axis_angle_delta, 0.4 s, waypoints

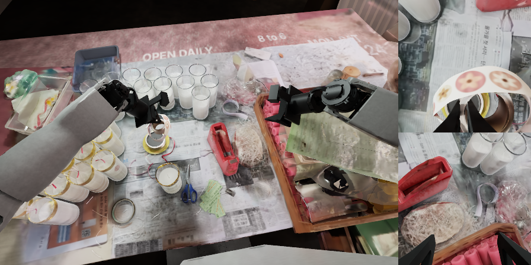R 503 -245 267, 45 44 -78, 88 -37 29, 64. L 583 138 172, 5 -45 -89, -99 -10 -1, 7. Base. Head -10 62. Camera 172 48 802, 47 -8 -88, -16 -99 0

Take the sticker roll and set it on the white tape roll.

right position: 3.6 -3.5 -0.4; rotation: -0.37 0.81 0.46 9.2; gripper: 5.4
left position: 2.7 4.5 -3.0; rotation: 0.99 0.16 -0.03 5.1; gripper: 0.0
base: -0.1 0.1 0.0
